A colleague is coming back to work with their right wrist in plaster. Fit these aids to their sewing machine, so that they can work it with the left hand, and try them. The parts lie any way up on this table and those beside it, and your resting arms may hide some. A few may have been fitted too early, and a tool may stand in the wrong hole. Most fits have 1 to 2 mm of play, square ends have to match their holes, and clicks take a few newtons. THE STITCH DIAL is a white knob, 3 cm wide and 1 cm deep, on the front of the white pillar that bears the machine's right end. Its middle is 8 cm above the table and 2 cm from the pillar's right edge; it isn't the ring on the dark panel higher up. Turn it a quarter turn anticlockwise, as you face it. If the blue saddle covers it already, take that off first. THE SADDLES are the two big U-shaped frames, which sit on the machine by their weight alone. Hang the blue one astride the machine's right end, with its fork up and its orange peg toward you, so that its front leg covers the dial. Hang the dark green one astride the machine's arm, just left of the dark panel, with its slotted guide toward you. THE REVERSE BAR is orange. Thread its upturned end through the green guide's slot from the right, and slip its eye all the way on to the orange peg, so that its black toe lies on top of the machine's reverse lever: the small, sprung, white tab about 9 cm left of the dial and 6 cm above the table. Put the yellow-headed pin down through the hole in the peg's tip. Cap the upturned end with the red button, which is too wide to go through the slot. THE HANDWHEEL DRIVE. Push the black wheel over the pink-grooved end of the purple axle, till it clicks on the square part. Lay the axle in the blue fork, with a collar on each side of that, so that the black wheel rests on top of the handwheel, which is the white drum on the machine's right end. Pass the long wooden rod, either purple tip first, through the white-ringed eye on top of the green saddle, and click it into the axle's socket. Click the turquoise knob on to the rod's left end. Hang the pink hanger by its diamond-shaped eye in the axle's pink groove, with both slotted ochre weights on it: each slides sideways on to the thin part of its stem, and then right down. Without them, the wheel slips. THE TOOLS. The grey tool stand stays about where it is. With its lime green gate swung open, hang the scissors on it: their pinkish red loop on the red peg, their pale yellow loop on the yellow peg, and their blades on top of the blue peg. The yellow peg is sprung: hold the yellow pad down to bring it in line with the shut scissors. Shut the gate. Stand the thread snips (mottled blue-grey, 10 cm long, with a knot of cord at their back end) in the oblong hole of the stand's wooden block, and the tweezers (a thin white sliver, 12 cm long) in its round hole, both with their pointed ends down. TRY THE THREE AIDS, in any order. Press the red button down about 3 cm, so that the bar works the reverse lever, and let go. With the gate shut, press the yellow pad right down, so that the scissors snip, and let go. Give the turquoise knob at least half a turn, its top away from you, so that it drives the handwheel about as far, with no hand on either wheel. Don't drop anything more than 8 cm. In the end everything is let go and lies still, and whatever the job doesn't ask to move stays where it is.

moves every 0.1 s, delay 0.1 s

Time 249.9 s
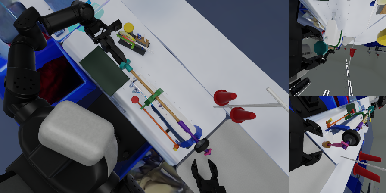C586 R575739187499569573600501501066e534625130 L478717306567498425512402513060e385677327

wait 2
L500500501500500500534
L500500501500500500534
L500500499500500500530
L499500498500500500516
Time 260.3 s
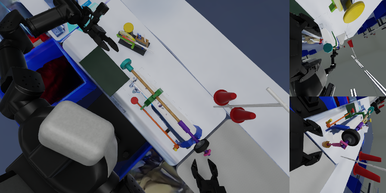C586 R575739187499569573600501501066e534625130 L465717321567499426470408474093e371675323

hold
hold
hold
hold
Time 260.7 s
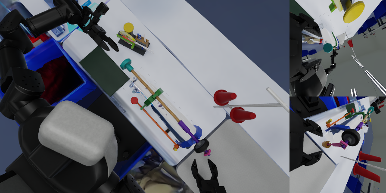C586 R575739187499569573600501501066e534625130 L465717321567499426470408474093e371675323

hold
hold
hold
hold
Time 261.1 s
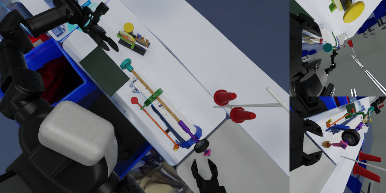C586 R575739187499569573600501501066e534625130 L465717321567499426470408474093e371675323

done
